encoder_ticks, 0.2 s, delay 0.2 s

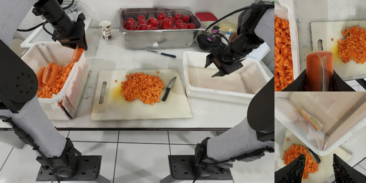R joints -19 87 80 -68 -11 43, 312 -301 187, 31 9 -95, -83 -47 -31, 45. L joints 0 101 110 -82 10 0, 374 205 246, 28 -17 -95, -5 -99 16, 28. Camera -82 -2 562, 61 -1 -79, -1 -100 1
1836,3034,2961,1274,1928,2541,45,2051,3201,3295,1119,2163,2051,28

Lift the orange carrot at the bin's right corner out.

1758,3144,3050,1207,2054,2557,46,2166,3211,3304,1126,2108,2178,0
